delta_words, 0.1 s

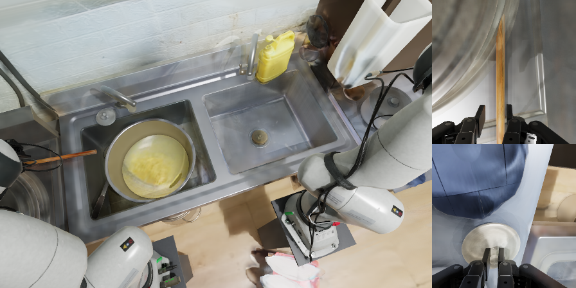R 686 917 421, -31 93 18, -88 -21 -44, 14. L -718 891 322, -4 98 22, -19 -22 96, 31. Camera 1196, 0 92 40, 100 0 0

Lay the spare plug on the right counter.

R right 4 up 1 away 10 tipaway 3 close 14 L left 2 up 2 away 2 tipaway 1 open 1
